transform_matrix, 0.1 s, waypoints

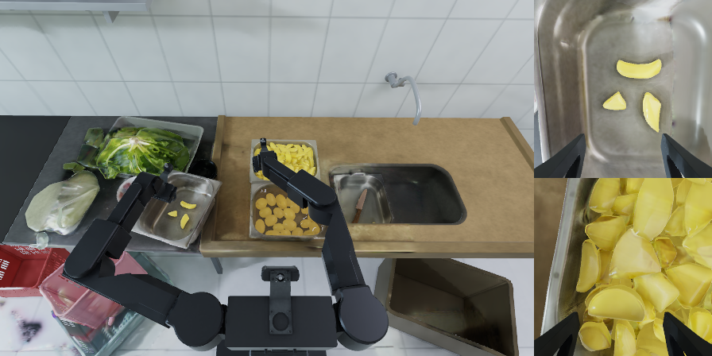R 674 35 301, 43 6 -90, 14 -99 0, 64. L 483 428 358, 23 -8 -97, -33 -94 0, 59. Camera -106 44 1352, 56 -2 -83, -1 -100 1
right matrix: 0.890 0.140 0.434 0.674 0.126 -0.990 0.061 0.035 0.439 0.000 -0.899 0.301; gripper: 0.064
left matrix: 0.913 -0.334 0.233 0.483 -0.324 -0.943 -0.081 0.428 0.247 -0.001 -0.969 0.358; gripper: 0.059

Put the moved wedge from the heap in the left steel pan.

right matrix: 0.903 0.150 0.403 0.665 0.135 -0.989 0.064 0.041 0.408 -0.003 -0.913 0.280
left matrix: 0.913 -0.337 0.228 0.483 -0.328 -0.941 -0.079 0.428 0.242 -0.003 -0.970 0.358; gripper: 0.060
